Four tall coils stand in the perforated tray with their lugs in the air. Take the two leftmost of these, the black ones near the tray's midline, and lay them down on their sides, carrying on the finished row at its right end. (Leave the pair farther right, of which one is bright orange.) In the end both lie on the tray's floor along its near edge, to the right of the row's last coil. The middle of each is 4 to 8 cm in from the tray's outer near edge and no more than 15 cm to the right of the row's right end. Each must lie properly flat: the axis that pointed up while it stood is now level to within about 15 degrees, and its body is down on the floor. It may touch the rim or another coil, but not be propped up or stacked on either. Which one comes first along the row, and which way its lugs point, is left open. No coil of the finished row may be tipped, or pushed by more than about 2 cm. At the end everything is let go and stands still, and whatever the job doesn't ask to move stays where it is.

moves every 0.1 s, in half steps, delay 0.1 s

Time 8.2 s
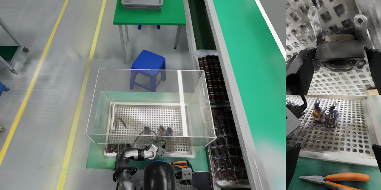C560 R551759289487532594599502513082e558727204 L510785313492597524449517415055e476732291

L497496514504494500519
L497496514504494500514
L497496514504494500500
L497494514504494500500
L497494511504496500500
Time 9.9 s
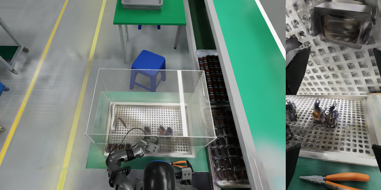C560 R551759289487532594599502513082e558727204 L503784317513596525459528413072e462733285

L497486514497494450500
L495488515496490451500
L499486517494486452510
L498486520492482453510
L499486522491476456506
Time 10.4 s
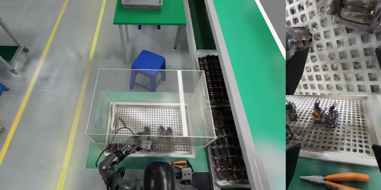C560 R551759289487532594599502513082e558727204 L501783321543587525478537410078e454734277

L498488523491474459500
L497488521490470461500
L500488519488470462500
L500488519488468465500
L500488519486466466500
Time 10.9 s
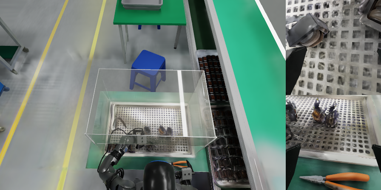C560 R551759289487532594599502513082e558727204 L501781326559574531507533406081e453737275

L499490517485462469500
L497492518483460473500
L499492517482460476500
L502492515484462477500
L501494506488474484500
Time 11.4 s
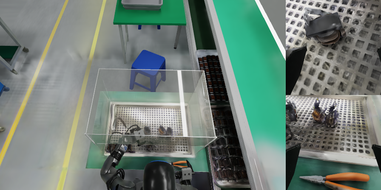C560 R551759289487532594599502513082e558727204 L502779331563566542540520410081e455740273

L501494506488474484500
L504494510486470485500
L503496505487476487500
L502498503485474488500
L504498507484468486500
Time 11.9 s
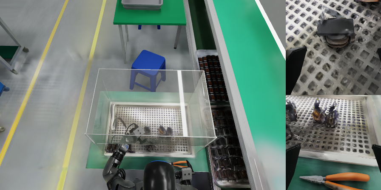C560 R551759289487532594599502513082e558727204 L502777334559564550559508420081e457742273

L506500501488476489500
L501500497493490493500
L500500496
L504500495
L504500495
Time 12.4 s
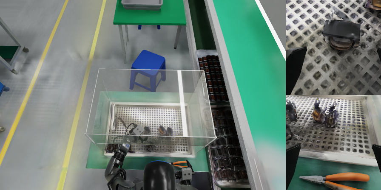C560 R551759289487532594599502513082e558727204 L502777336555564553569501428081e459743273

L504498495
L504498495
L502500496
hold
hold
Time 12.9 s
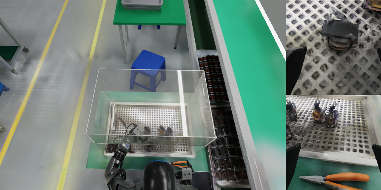C560 R551759289487532594599502513082e558727204 L503777335556564553569500427081e459743273

hold
hold
L516514514489498512500
L529524527482496520500
L526530526480494524500
L512536519480494524500
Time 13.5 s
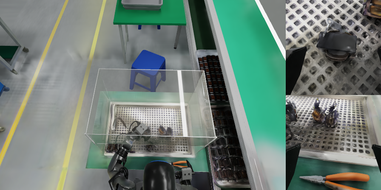C560 R551759289487532594599502513082e558727204 L507778339553569549569499427081e463742278

L509530518482494520500
L509524518487496517500
L503518508491496512460
L498510504495498508460
L499502503499500503467
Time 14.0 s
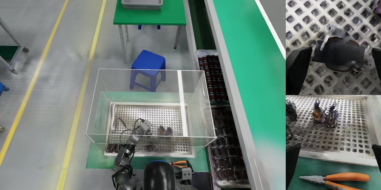C560 R551759289487532594599502513082e558727204 L510783342544579543571499430058e471739285

L500498504501502502486
L502498503501502502488
L501498502502500503488
L501498502501500502488
L500490500505500497490
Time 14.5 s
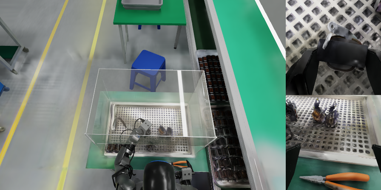C560 R551759289487532594599502513082e558727204 L510783342543580543571499430047e471739285

L500484500509500492490
L498472497519500481490
L494464499526500474490
L501464502522500479490
L507470507513500487490
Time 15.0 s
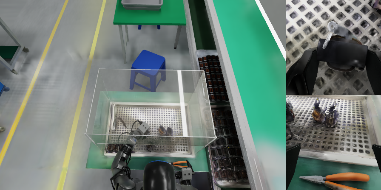C560 R551759289487532594599502513082e558727204 L508781340549573549571500430047e467742280

L505480508506500494490
L500490504
L500492504
L500492504
L500492504
L502494503
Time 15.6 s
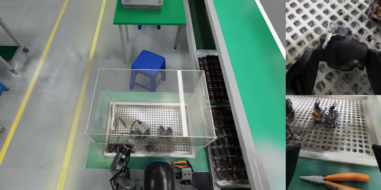C560 R551759289487532594599502513082e558727204 L508779340551569551571500430047e466742279

L501496502
hold
hold
hold
hold
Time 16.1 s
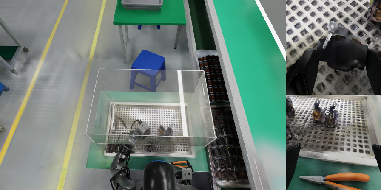C560 R551759289487532594599502513082e558727204 L509778341551568552571500430047e466743278

L493502488508488497490
L485502479516476495490
L480498468521468492490
L482490467525464491490
L481488465525462491490
L479486466527462490490
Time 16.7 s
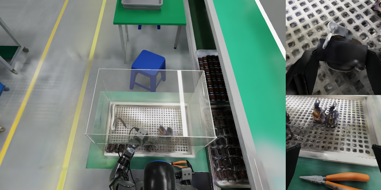C560 R551759289487532594599502513082e558727204 L505780334542560568584503446047e465750266

L475488464525462491490
L476490461524462490490
L477490460526464489490
L479492459525464487490
L483494457525466487490
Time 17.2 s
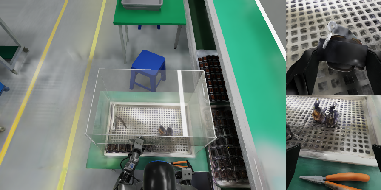C560 R551759289487532594599502513082e558727204 L499779326522545587597503474047e468754248

L486500455522468486490
L496502467514480492490
L502508468513482490490
L507512465514482489490
L507518465510484489490
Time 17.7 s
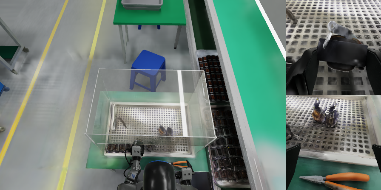C560 R551759289487532594599502513082e558727204 L494778321504530595600497497047e472754237

L513514475504494495490
L516516483
L517516485497504499514
L517514485497504499511
L518510487497504499507
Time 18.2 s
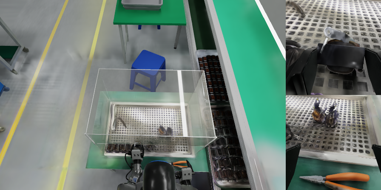C560 R551759289487532594599502513082e558727204 L493780319498525597600494504053e475754235

L518514484496504500500
L518512484494504499500
L518512484494506499500
L514510489481506500500
L508508495469506503500
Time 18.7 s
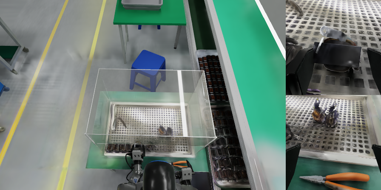C560 R551759289487532594599502513082e558727204 L494781318499526596600494503057e476754235

L505508497458506505500
L502510496457506506500
L501510494454506505500
L500510493454506505500
L500510493454506505500
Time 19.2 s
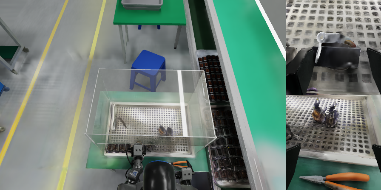C560 R551759289487532594599502513082e558727204 L496781318502552586600498499057e475755239

L499512491454506505500
L499512491454506505500
L498512489454506505500
L497514488467504504478
L496514486482502502478
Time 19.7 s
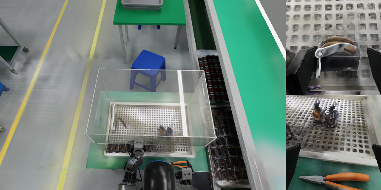C560 R551759289487532594599502513082e558727204 L496781319502575566600501495053e480756252

L500512488491502501487
L501510490494502501491
L501510490494502501491
L501510490496502500491
L499504491509502499490
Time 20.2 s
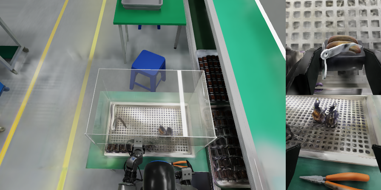C560 R551759289487532594599502513082e558727204 L495781319502577564600501495045e480756253

L502498492525502499490
L502496496535502499490
L504494500539502499490
L504496502541500498490
L504496502541500498490
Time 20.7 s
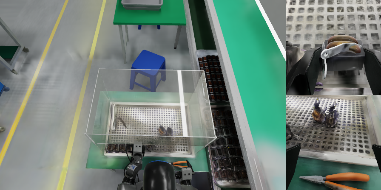C560 R551759289487532594599502513082e558727204 L495781318503562578600500496045e475756243

L506498501541502498490
L504498500542504500490
L504500500542504500490
L503502498542502500490
L502502499528502499519
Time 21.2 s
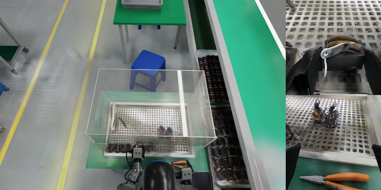C560 R551759289487532594599502513082e558727204 L495781318503535594600499497045e473754236

L501502497513502502519
L503494498506502501512
L505484504507502500500
L504486502507502500500
L504488502507502500500
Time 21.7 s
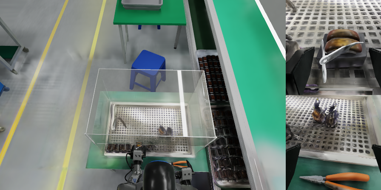C560 R551759289487532594599502513082e558727204 L495783317503530595600501496062e473754235

L504488502
L503496501
hold
hold
hold
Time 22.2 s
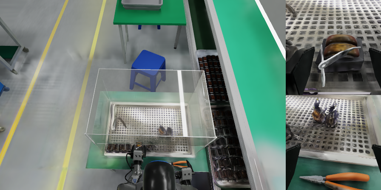C560 R551759289487532594599502513082e558727204 L495782317504527596600501496062e473754235

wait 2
L500486500
L499472498
L499450491
L498436482
L498430466499500498520
